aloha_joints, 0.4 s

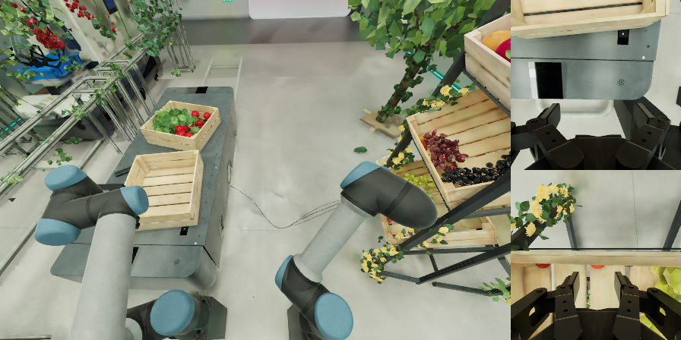R joints -226 -46 96 -150 -118 -125, 495 -721 -13, -23 -43 -87, 96 -25 -12, 42. L joints -162 -117 117 -89 -91 17, 240 471 311, -2 -2 -100, 2 -100 2, 85. Camera -53 -35 978, 65 4 -76, 3 -100 -3
[-2.819, -2.035, 2.042, -1.562, -1.580, 0.303, 1.00, -3.937, -0.799, 1.673, -2.612, -2.056, -2.175, 0.49]

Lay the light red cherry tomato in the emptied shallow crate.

[-2.819, -2.035, 2.042, -1.562, -1.580, 0.303, 1.00, -3.970, -0.719, 1.654, -2.691, -2.052, -2.214, 0.49]
